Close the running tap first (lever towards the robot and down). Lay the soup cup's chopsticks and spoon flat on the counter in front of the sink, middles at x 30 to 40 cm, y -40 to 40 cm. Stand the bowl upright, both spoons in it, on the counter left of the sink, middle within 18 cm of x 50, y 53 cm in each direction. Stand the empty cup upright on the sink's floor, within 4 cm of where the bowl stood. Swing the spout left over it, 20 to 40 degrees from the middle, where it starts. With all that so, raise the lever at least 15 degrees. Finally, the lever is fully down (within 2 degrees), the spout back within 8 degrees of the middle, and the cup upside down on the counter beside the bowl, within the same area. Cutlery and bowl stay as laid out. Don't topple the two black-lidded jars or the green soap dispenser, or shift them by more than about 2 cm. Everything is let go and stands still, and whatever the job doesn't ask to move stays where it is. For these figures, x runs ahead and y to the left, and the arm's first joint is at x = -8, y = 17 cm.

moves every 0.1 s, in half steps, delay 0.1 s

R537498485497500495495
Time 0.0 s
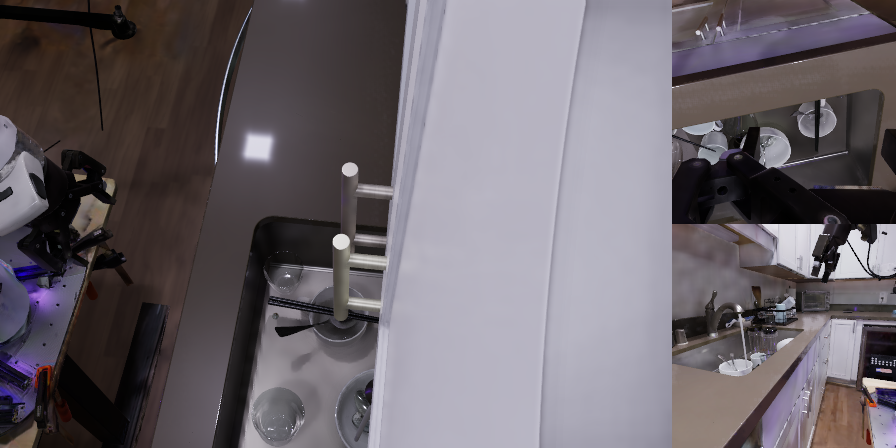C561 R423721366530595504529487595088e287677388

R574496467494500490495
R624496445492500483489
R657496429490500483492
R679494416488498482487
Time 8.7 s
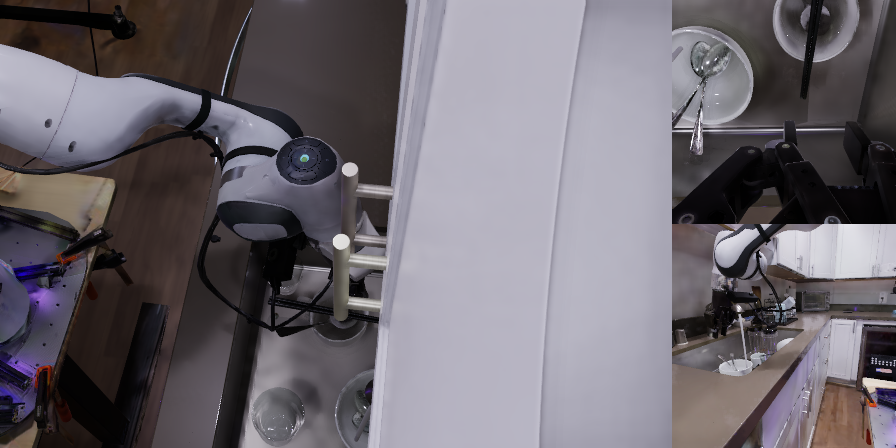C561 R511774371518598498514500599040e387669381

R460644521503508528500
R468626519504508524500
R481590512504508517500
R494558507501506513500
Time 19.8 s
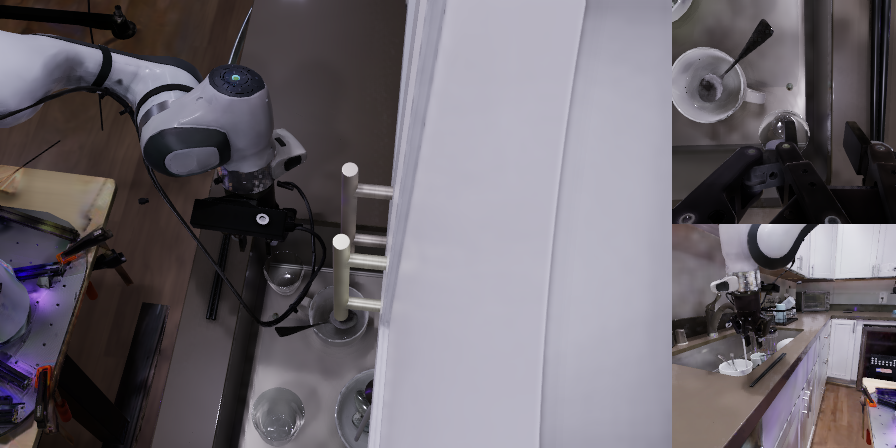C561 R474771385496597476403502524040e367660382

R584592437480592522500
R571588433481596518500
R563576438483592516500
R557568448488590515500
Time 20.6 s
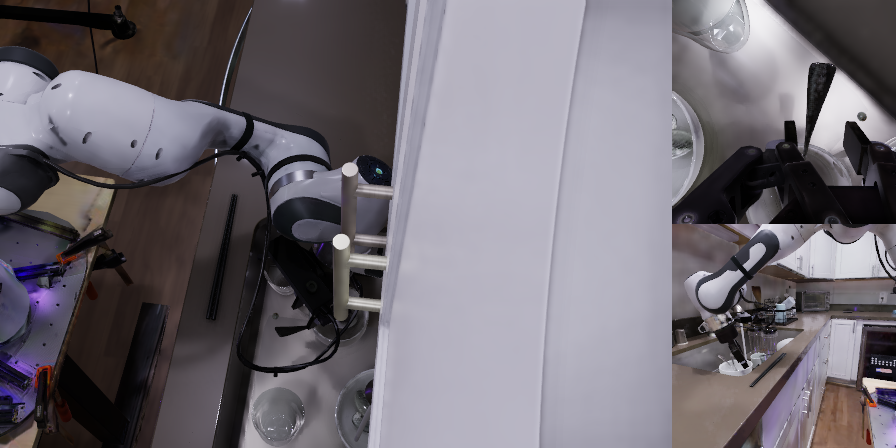C561 R489798367466591476446502584040e403682382

R509480515503514505500
R502474517505510505500
R498474516505508505500
R496476515505508505500
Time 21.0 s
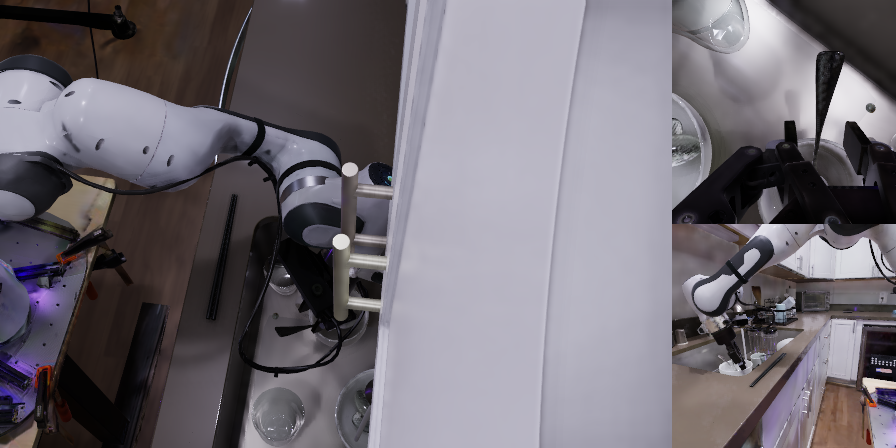C561 R491798367466591477449502586040e405685382

R497482512505506505500
R496490509503504505500
R497496505
R498502501
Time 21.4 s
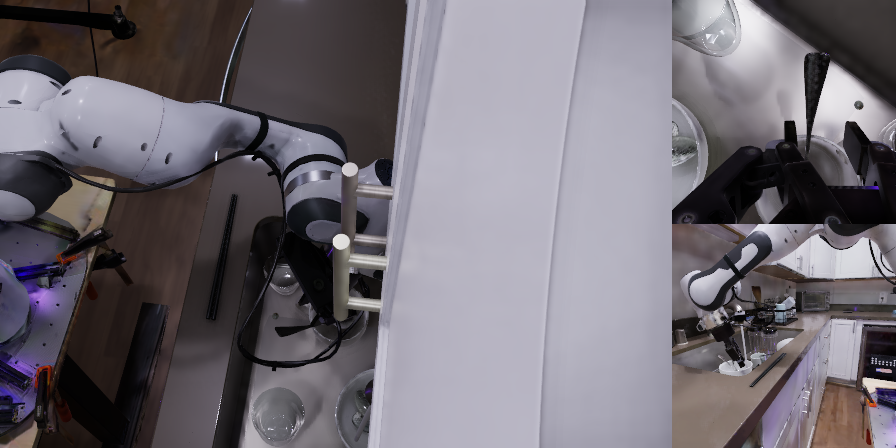C561 R491795369463591479451500587040e405685382

R498504500
hold
hold
hold
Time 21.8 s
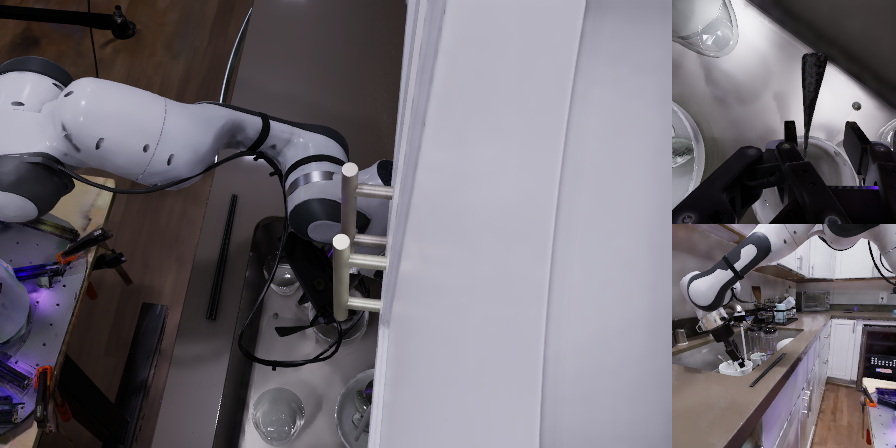C561 R490796369462590480451499587040e406685382

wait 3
R489526493
R479552484
R472568480
R472578478
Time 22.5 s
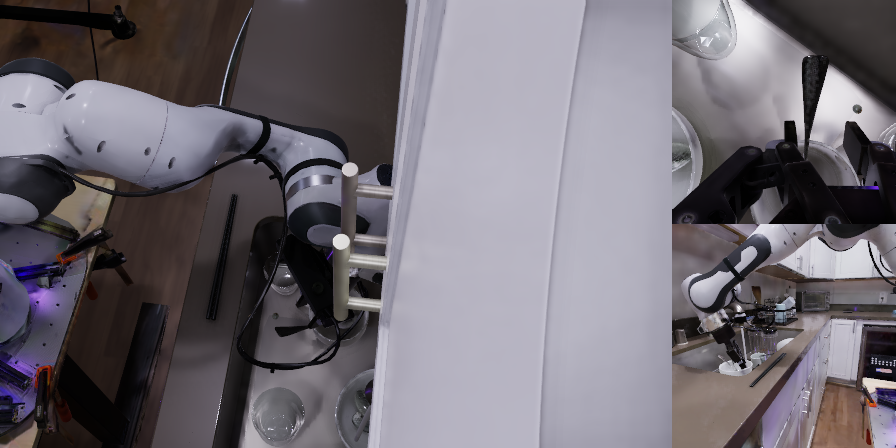C561 R488799368461590480452498588040e406686382

R479558484
R488534489
R495514495498498493500
R501504496498498493500
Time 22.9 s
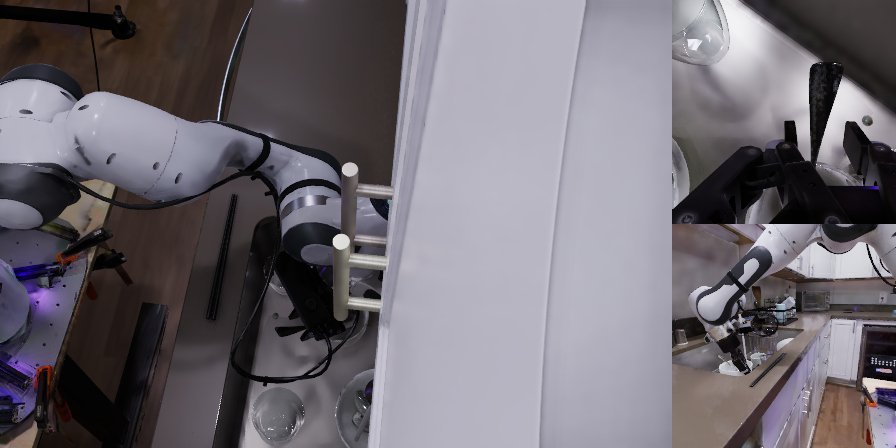C561 R486806366460590481452498588040e407687381

R501502496498498493500
R499502496497498495500
R497502495
R495498495
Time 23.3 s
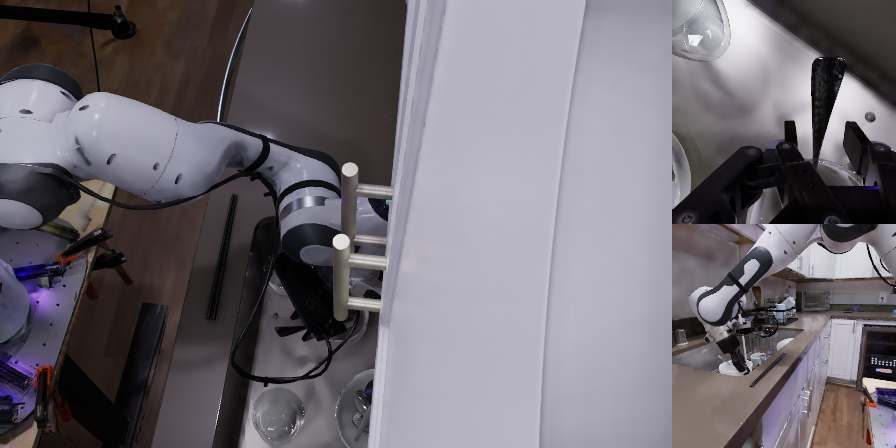C561 R487807366462590480452499588040e407687381

R495496497
R496494499
R498496500
hold
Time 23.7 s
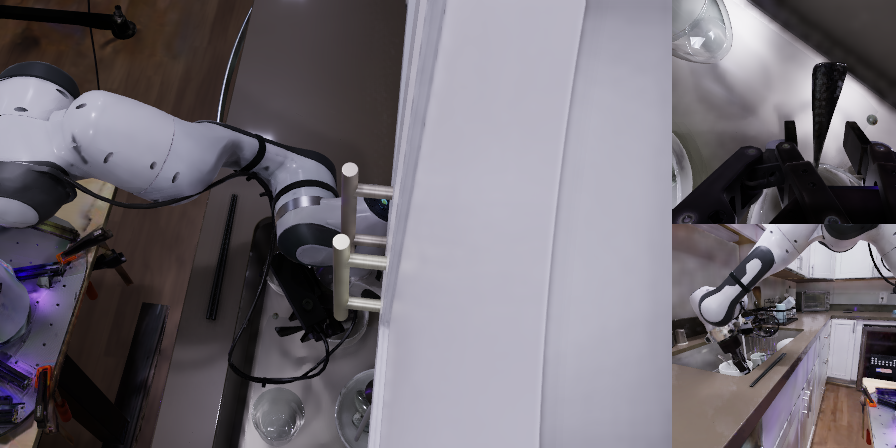C561 R486806366463590480452500587040e406686381

hold
R500502498
R501502496
R502502499
R502502499500500500461
R502504500500500500461
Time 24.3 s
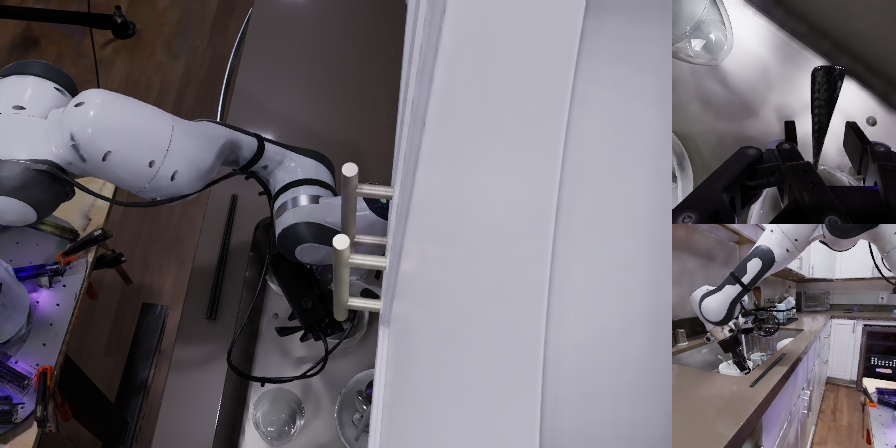C561 R486806366463590479452500587036e406686381

R502504500502500500464
R502504500502500500473
R502504500502500500482
R502504500502500500487
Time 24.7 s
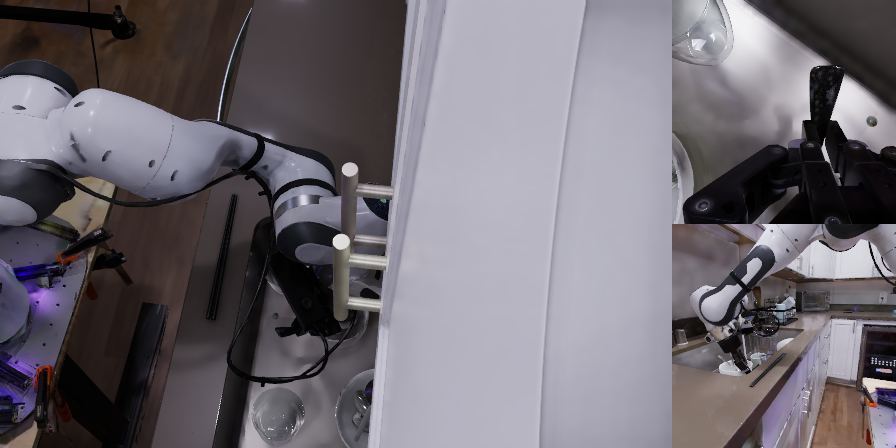C561 R486806366463590479452500587013e406685381

R502464500502500500488
R502424500502500500488
R495368495505488497490
R484322492509478498490
R464326480516454494490
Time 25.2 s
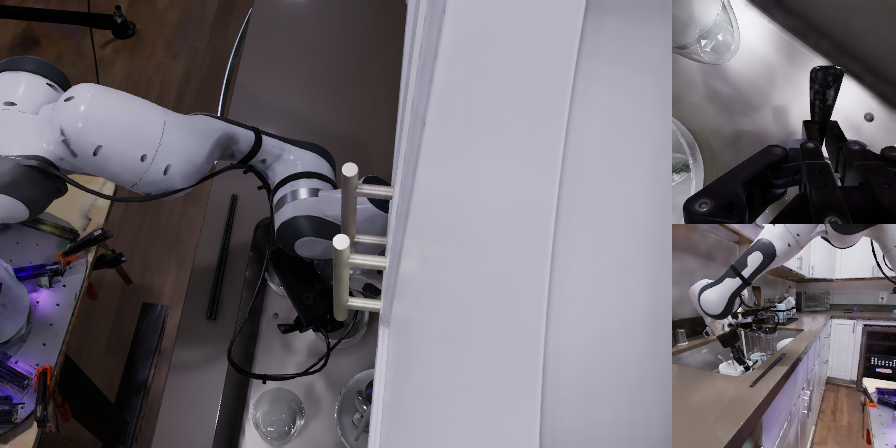C561 R488796365466592479449500586013e401681380

R443350471523434489490
R423388464528420487490
R417418462531414483490
R413432459532410481490
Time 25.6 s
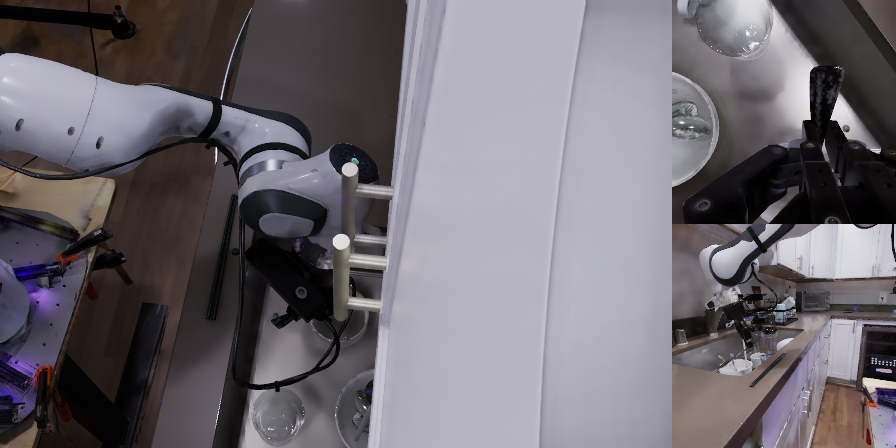C561 R484776360479596481423496564013e385668378

R411436461534408480490
R398446441541416477490
R385452417545426476490
R375474385547448479490
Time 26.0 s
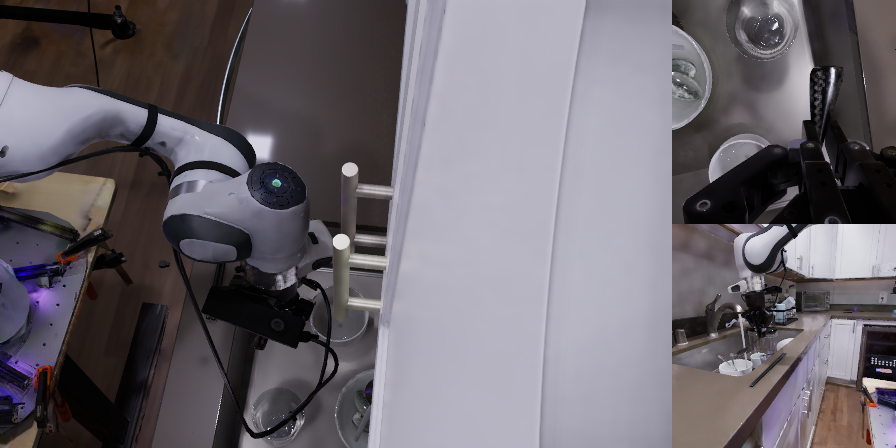C561 R472768350493600494404495526013e368659375

R371490368546468481490
R376506363545482485490
R386514365545488487490
R409534394538492489490
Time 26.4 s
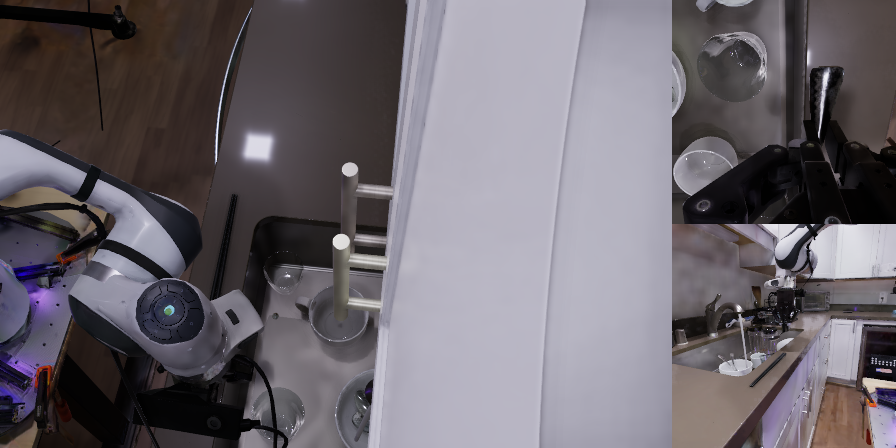C561 R453769326501599516401498515013e357657370

R431550422531492493490
R466558464521492497490
R491562494515492500490
R506552510508492500490
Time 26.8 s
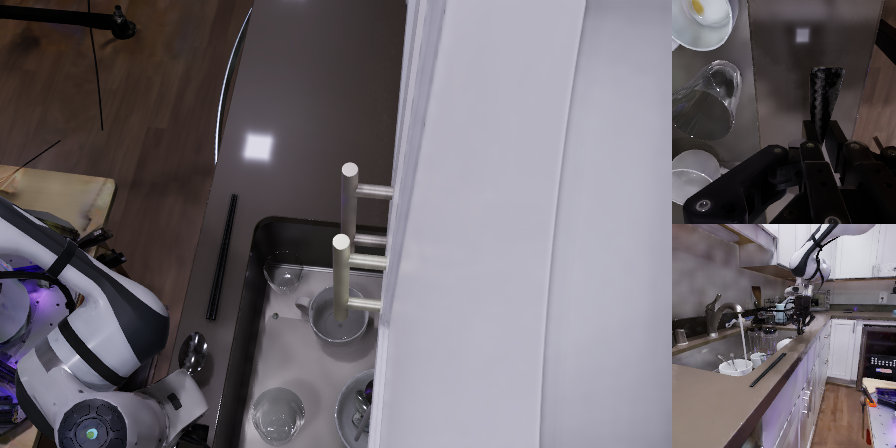C561 R442777315503596527401499514013e359658366

R512542509505494497490
R515524506503496495490
R515510506503496495490
R513500505503496495490
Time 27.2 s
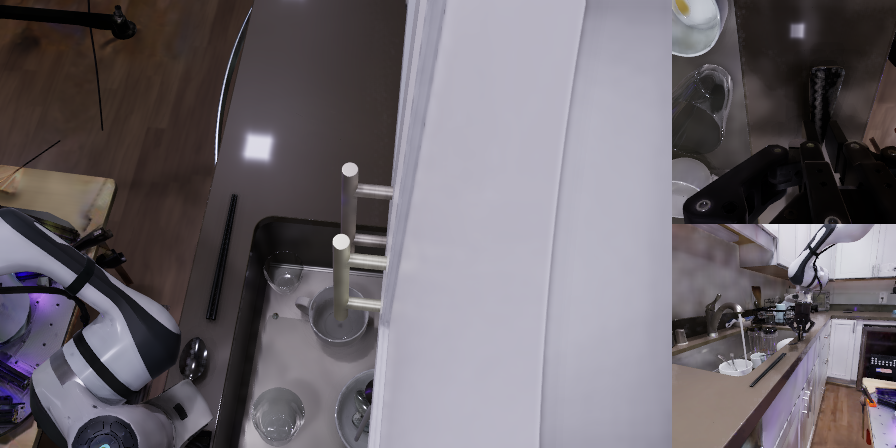C561 R442783316501596528401497513013e363659365

R513496505503496495490
R513496505503496495490
R513496505503496495490
R511496505
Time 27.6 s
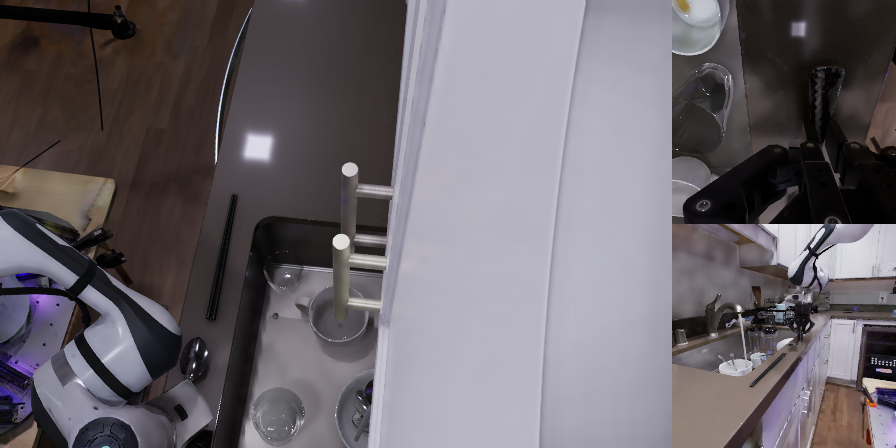C561 R443783316502596529401499512013e363659365

R508496502
R504498499
R503498497
R501498496
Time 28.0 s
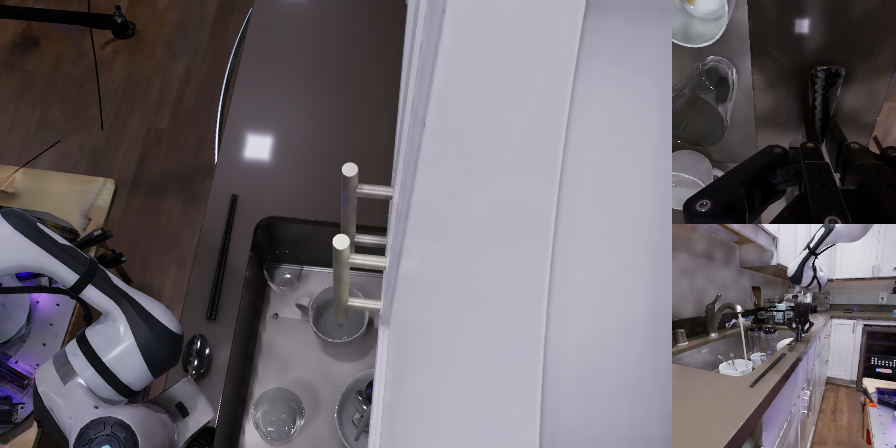C561 R444782317503596529401500511013e363659365

hold
hold
hold
hold
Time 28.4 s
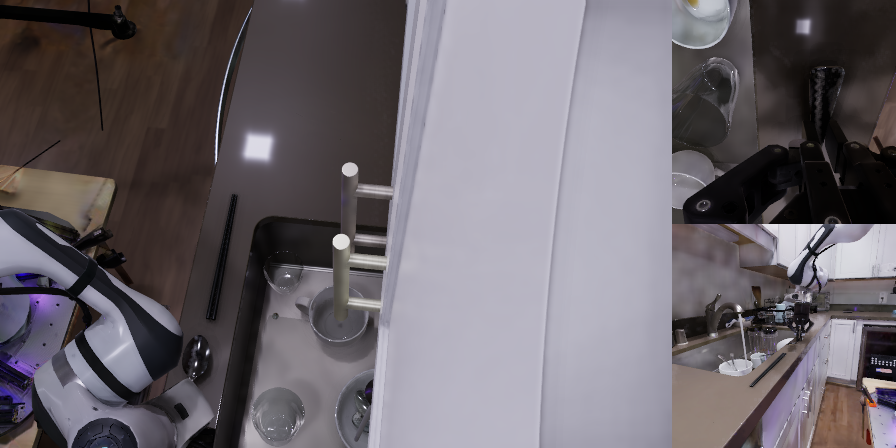C561 R444782317503596529401500511013e363659365

R500502500500500502527
R500500500500500502527
R500500500500500500527
R498500501500500500518
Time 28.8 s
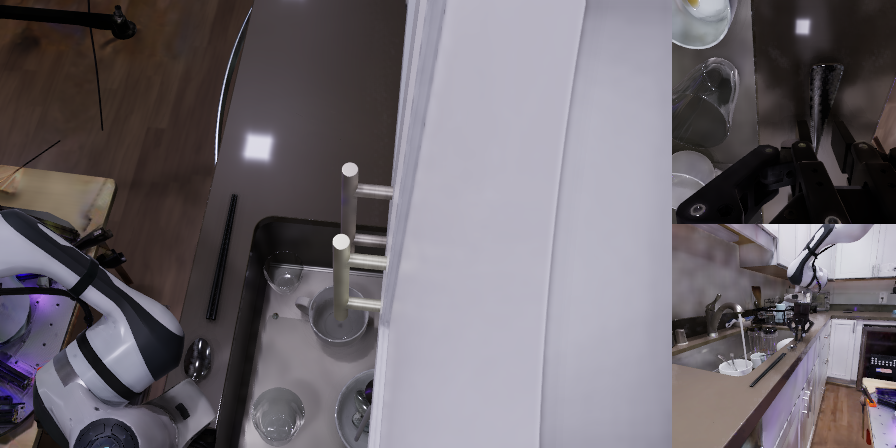C561 R444782317503596529401500511031e363659365

R505460505500506502509
R512418509498510501500
R555410535493538502500
R592418561486564505500
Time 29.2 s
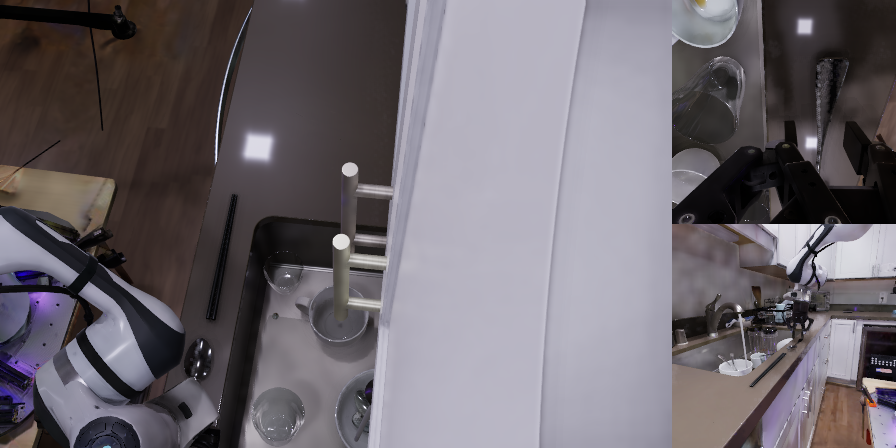C561 R448776317506596528401501517040e362659366

R619446584483582508500
R635474592479592509500
R643494588477596509500
R641502579478598507500
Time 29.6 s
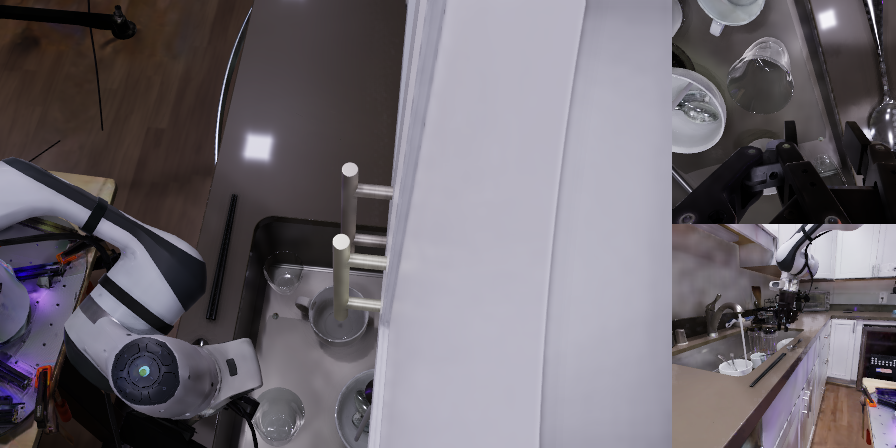C561 R468769331512598517417500556040e362658370

R604504547483572504500
R605506541484572504500
R572504516487552503500
R592502528485562502500
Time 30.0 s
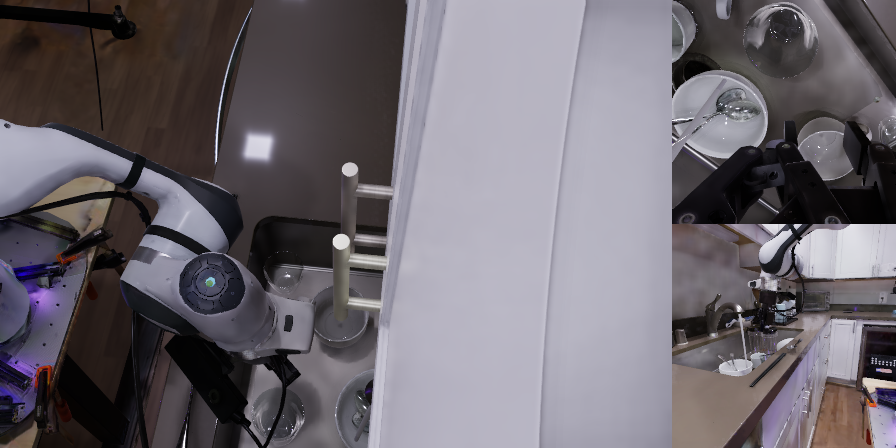C561 R483769340513599506442503581040e369660372

R573502521487548501500
R600510538483562502500
R624520548481574503500
R646554550480588507500
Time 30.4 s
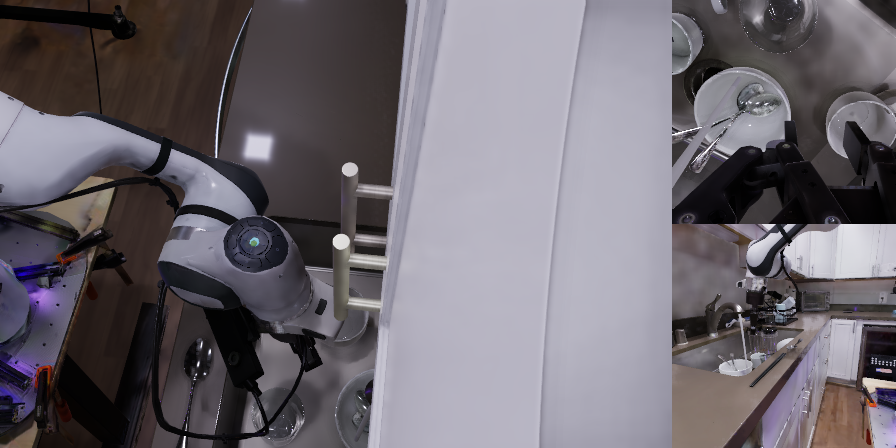C561 R494769345512599497468507594040e379665374

R661588549481592512500
R649632524484584514500
R637664496484576514500
R615670472486562513500
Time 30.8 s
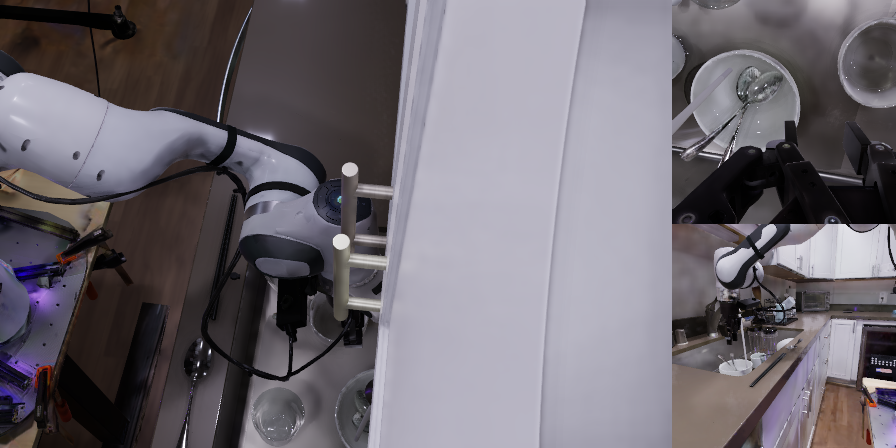C561 R514785354504599489508511599040e398679376

R600662466487552511500
R579622473489538510500
R564586483492530506500
R546540491495520503500
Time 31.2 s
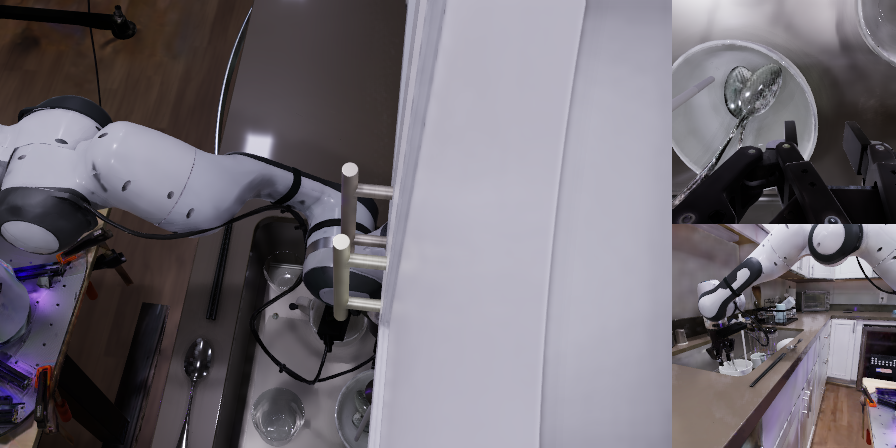C561 R524808350495599486528515595040e414699376

R533510494496512501500
R519490497496508501500
R511484497496506501500
R504486499496506501500
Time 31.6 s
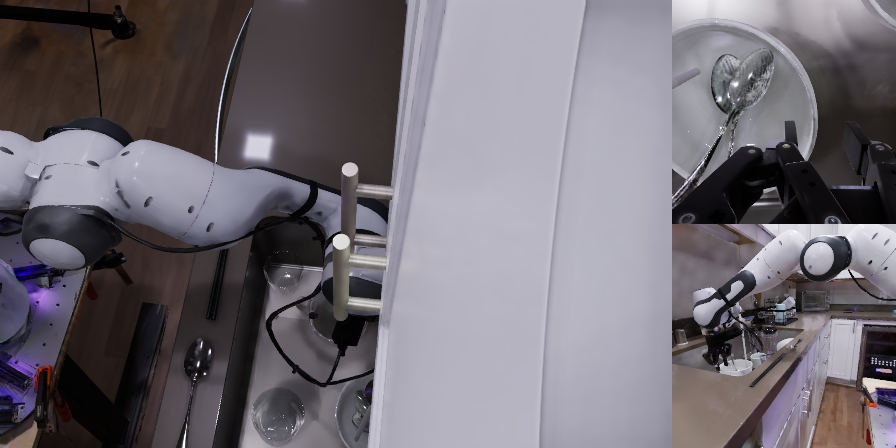C561 R528811350495599485531515594040e418707376

R500490498495506503500
R500494498
R500498500
hold
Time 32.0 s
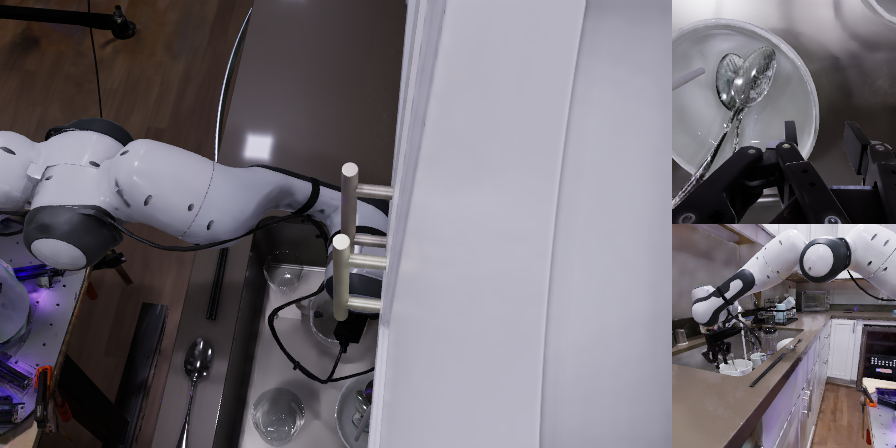C561 R528809350494599484533517593040e418707376

hold
hold
hold
hold
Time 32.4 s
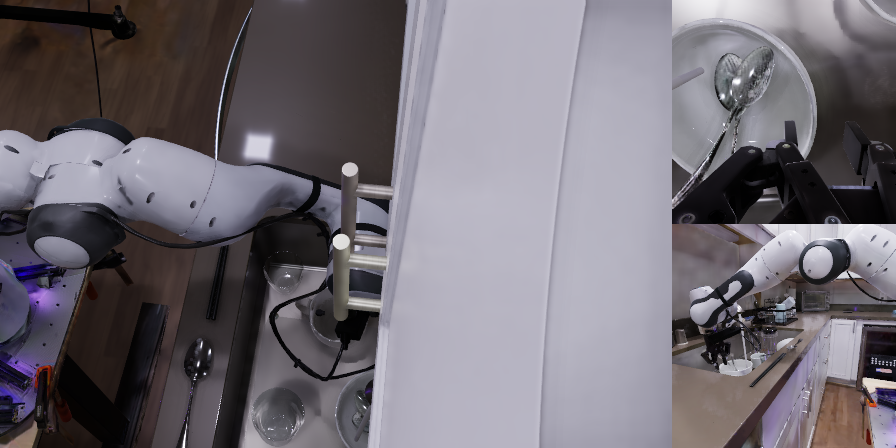C561 R528810350494598483533518593040e419708377

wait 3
R497528495
R496556491502502500500
R497574489
R500582485
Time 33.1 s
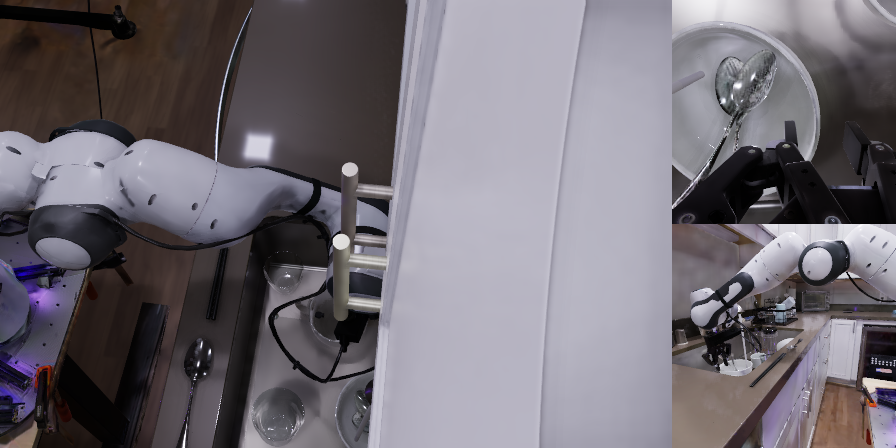C561 R527814349491598483533519592040e419710377

R509560490501502494500
R516534494502502492500
R519512499502500492500
R518502501502500492500
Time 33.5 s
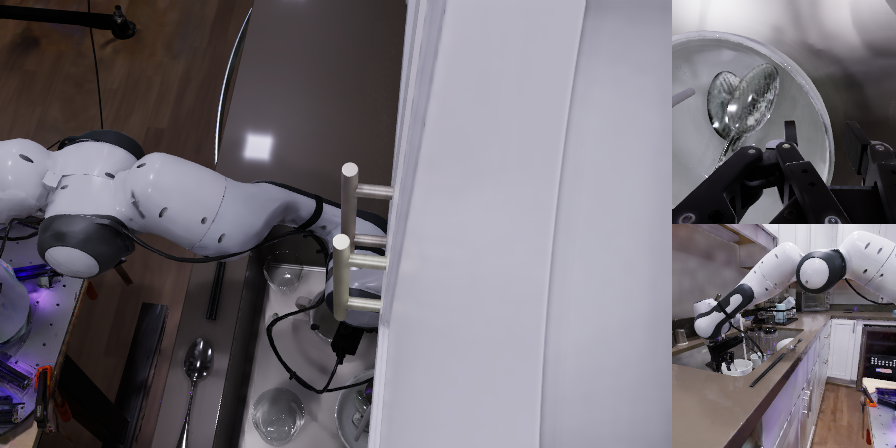C561 R526821347490598483534519592040e420713376

R516500502502500492500
R514504502502500492500
R510504501
R504506501
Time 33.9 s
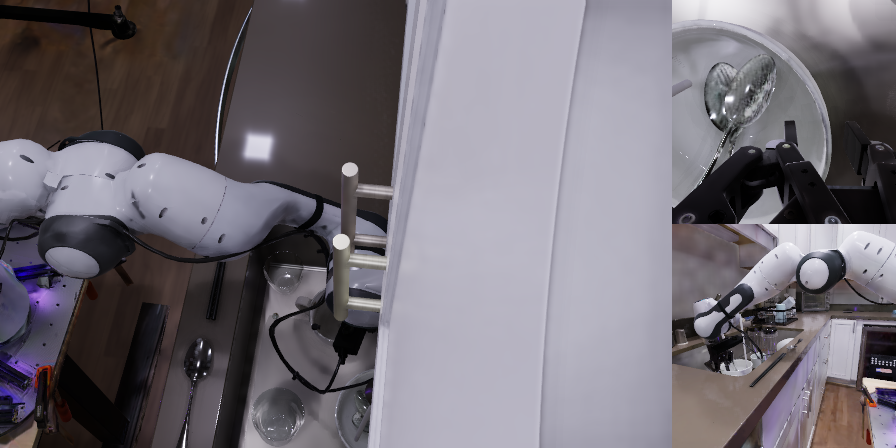C561 R528821347493598483534518592040e420714376

R500506502
R497504503
R495502505
R495500503
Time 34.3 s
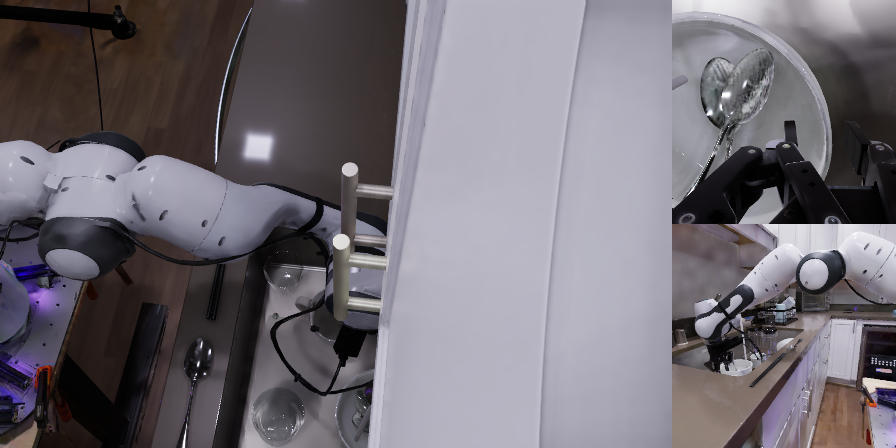C561 R528822347494599484535517592040e420714376

R495498503
R496496501
R498494500
R498494500
R498494500
R498496500500500502461
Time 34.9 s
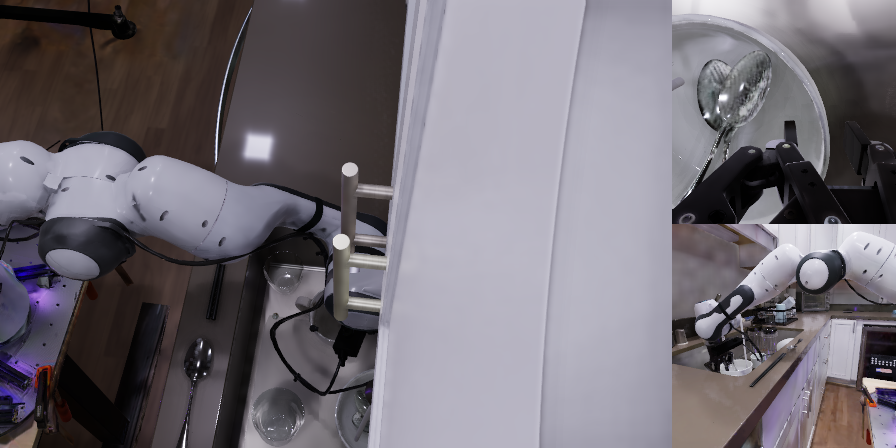C561 R528822348494599484535517592040e420714376

R496496499500500502461
R496498499500500502464
R496500499500500502473
R496500499500500502482
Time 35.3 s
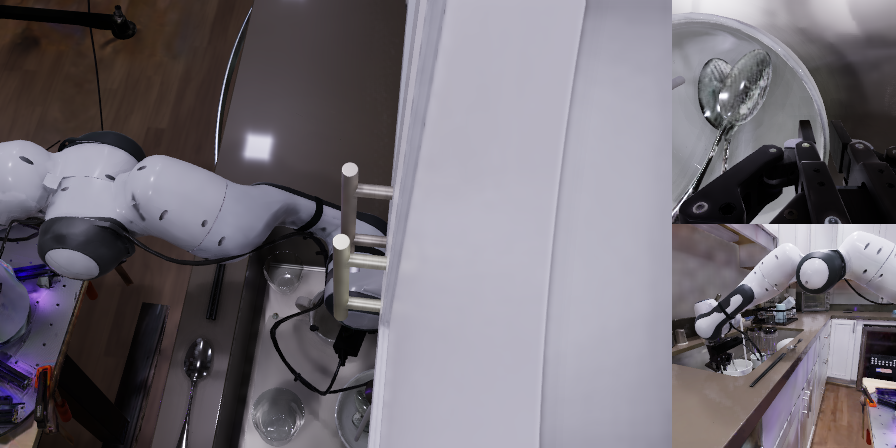C561 R528822348495599484535517592009e420714376

R496500499500500502491
R499468496500500502494
R501440496500500502494
R494394492500500502494
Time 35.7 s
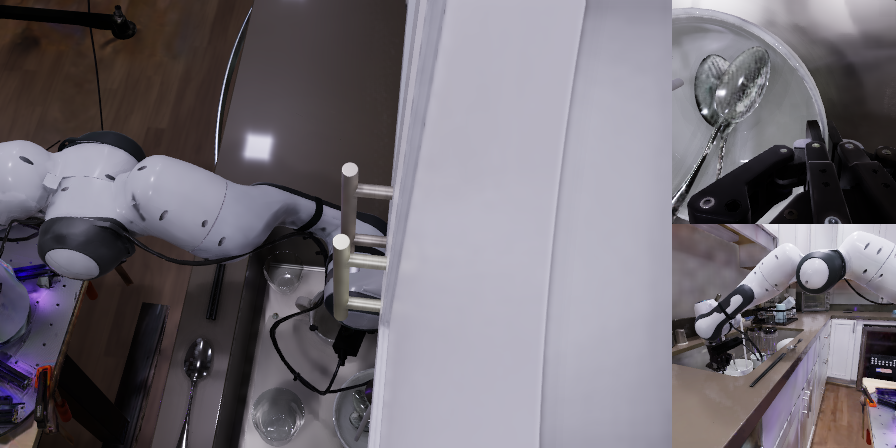C561 R528822348494599484535517592006e420712376

R488352489
R477318502
R463302517
R448320557498494501494
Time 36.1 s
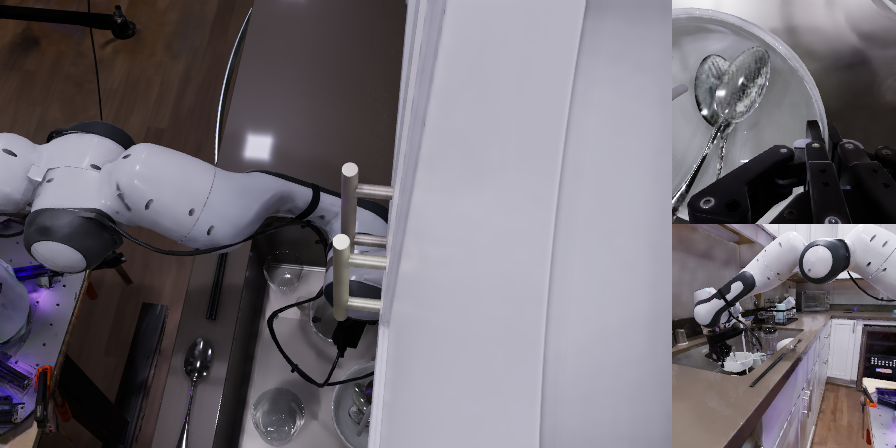C561 R527805348494599486537515592006e416704376

R439346594496490501494
R434372621495490503494
R433388633493490502494
R435394634493492502494
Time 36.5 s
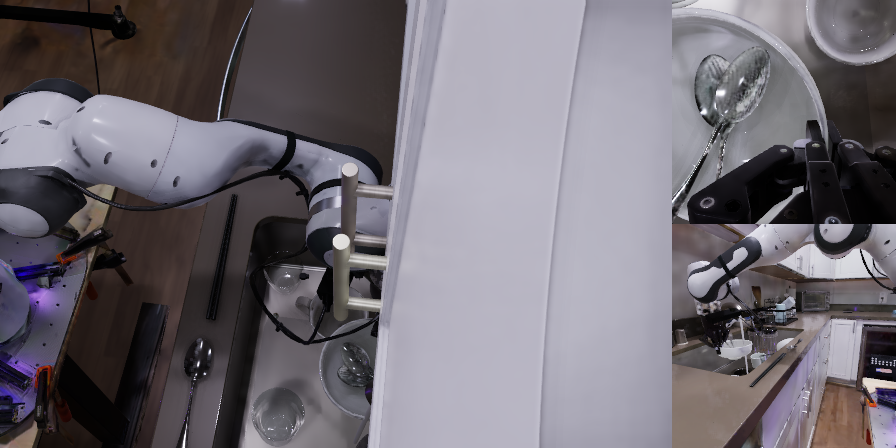C561 R520787365494599487533515593006e408689382

R436394628494494500494
R441398625494494499494
R444400624494494499494
R449412627492492498494
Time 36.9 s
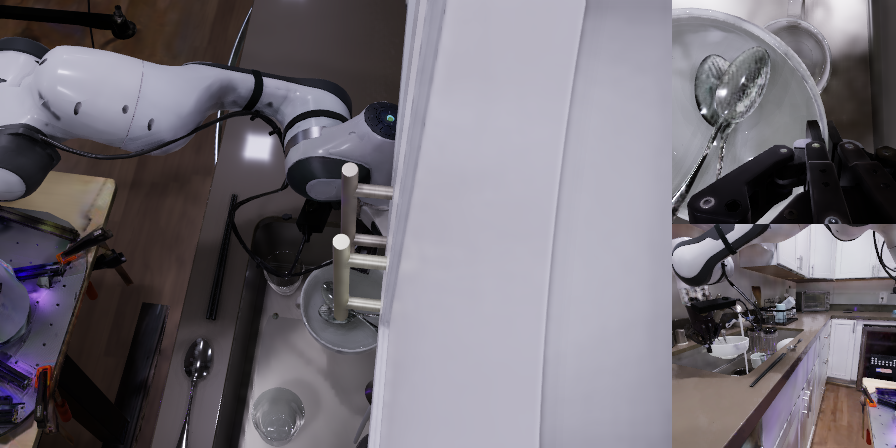C561 R512777388494599487529514595006e400680388

R452422632492492498494
R458436638493490496494
R462446639493490496494
R468456640493490496494
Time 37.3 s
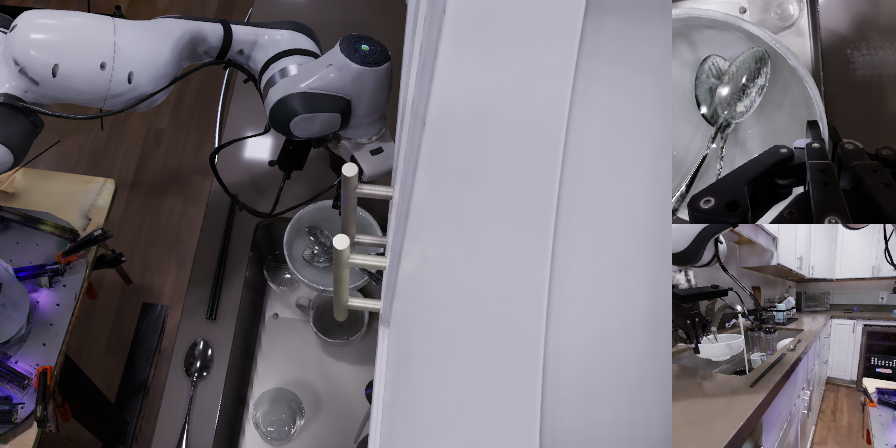C561 R505771411494599486524515596006e394676394

R471462639493490496494
R474464640493490496494
R478464641493490496494
R484464643493492496494
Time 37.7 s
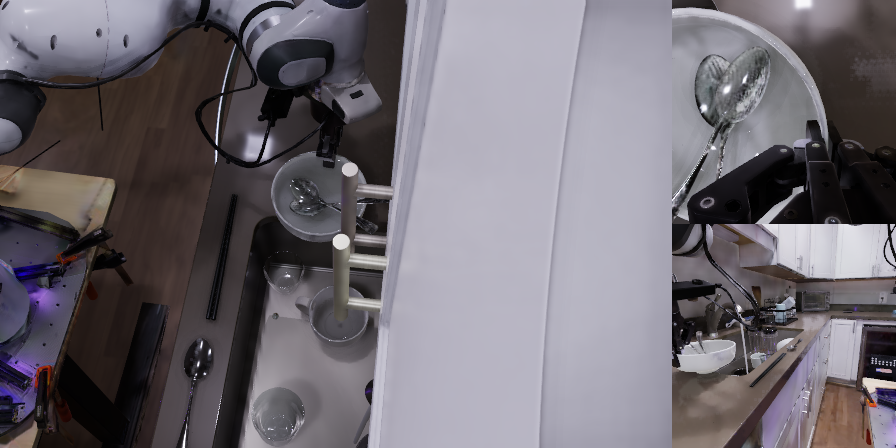C561 R497770435495599486518515597006e392676400

R491466646493492496494
R499468650493490496494
R502472653495490497494
R503474656495490497494
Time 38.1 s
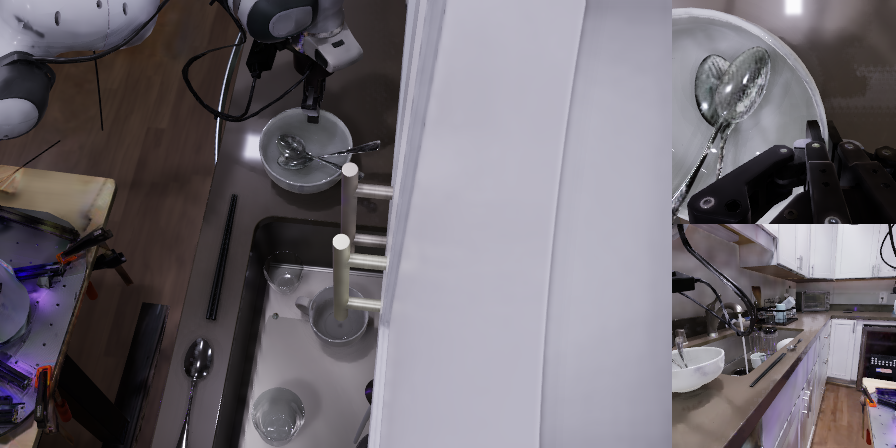C561 R491769458496599485513515598006e392679408

R503474656495492497494
R507482640493492494494
R512490623493494494494
R519504577495496495494
